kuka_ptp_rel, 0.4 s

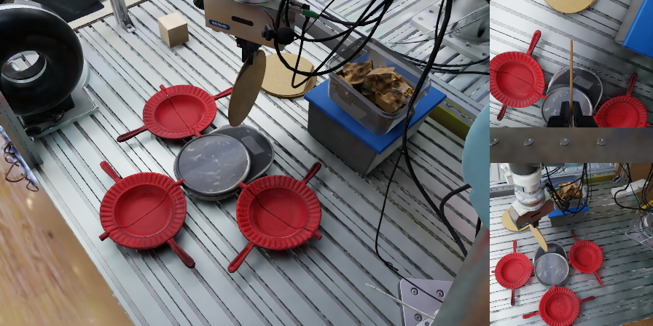R joints -12 -78 76 -87 -90 57, 589 -5 225, 0 0 -100, -93 -38 0, 3. Camera 141 399 729, 44 -39 -81, -65 -76 2

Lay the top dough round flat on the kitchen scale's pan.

PTP_REL {A1 6.04, A2 -6.97, A3 8.96, A4 -2.06, A5 0.30, A6 20.73}
GRIP(0.0)
